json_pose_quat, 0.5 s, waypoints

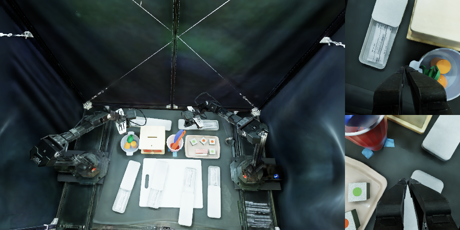R 266 -93 86, -31 56 -76, 86 50 1, 0. L 237 248 120, 13 -41 -90, -95 -31 0, 0. Camera -212 -6 1234, 43 0 -90, 3 -100 2
{"right": {"position": [0.266, -0.093, 0.086], "rotation": [0.294, -0.467, -0.815, -0.177], "gripper": 0.000}, "left": {"position": [0.237, 0.248, 0.120], "rotation": [0.129, 0.788, -0.574, 0.178], "gripper": 0.000}}

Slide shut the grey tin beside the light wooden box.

{"right": {"position": [0.284, -0.044, 0.071], "rotation": [0.293, -0.465, -0.817, -0.173]}, "left": {"position": [0.307, 0.287, 0.074], "rotation": [0.129, 0.774, -0.599, 0.163]}}
